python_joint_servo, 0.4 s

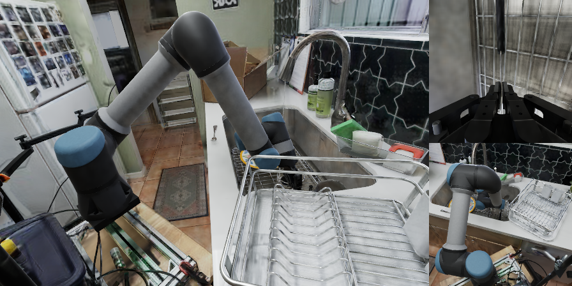R joints -218 -35 102 -164 -122 180, 496 -385 117, -24 -49 -84, 57 62 -53, 4. Camera -121 -622 692, 62 63 -47, 66 -74 -13
arm.servo_j([-3.804, -0.618, 1.783, -2.865, -2.129, 3.142])
arm.gripper.move(0.004)

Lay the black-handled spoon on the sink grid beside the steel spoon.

arm.servo_j([-3.804, -0.589, 1.759, -2.858, -2.131, 3.143])
arm.gripper.move(0.000)
